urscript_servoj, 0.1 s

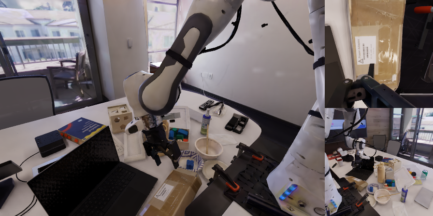R joints 0 27 30 -132 -8 130 -68, 330 235 200, -43 -11 -90, -87 -21 44, 80. Camera 45 526 662, 65 -59 -48, -66 -75 2
servoj([0.0048, 0.4745, 0.5200, -2.3002, -0.1395, 2.2705, -1.1801])
rq_move(21)

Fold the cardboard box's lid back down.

halt
